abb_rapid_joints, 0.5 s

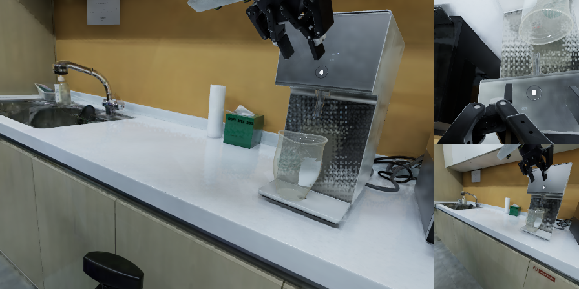R joints 24 -22 -60 -135 -25 167 2, 515 -360 310, 65 -28 -70, 39 92 -1, 55. Camera 58 -500 268, 82 51 -27, 55 -83 9
MoveAbsJ [23.7,-22.2,-60.0,-134.9,-24.9,166.8,1.6], vmax, fine, tool0;
g_MoveTo 55.1;

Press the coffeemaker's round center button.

MoveAbsJ [28.3,-19.9,-65.0,-134.2,-23.1,168.8,0.6], vmax, fine, tool0;
g_MoveTo 27.4;
